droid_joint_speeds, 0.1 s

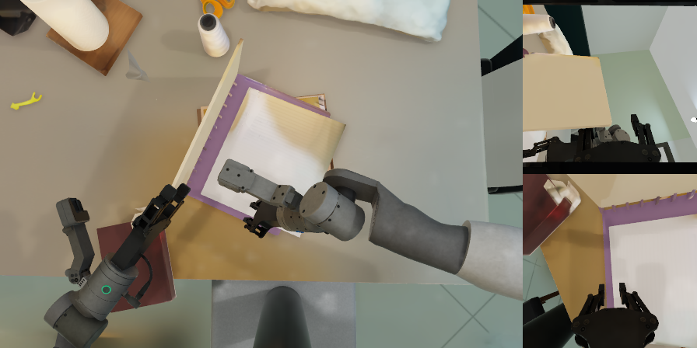R joints 53 33 -86 -104 77 53 -8, 293 57 48, -1 52 -86, 88 -40 -25, 25. L joints 48 29 -11 -126 -113 29 -19, 325 158 244, 78 -61 11, -9 7 99, 59. Camera 295 -4 861, 9 5 -99, 0 -100 -5

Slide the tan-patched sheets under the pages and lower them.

[-0.11, 0.53, 0.29, -0.44, 0.60, -0.02, -0.81, 0.64, 0.00, 0.00, 0.00, 0.00, 0.00, 0.00, 0.00, 0.17]
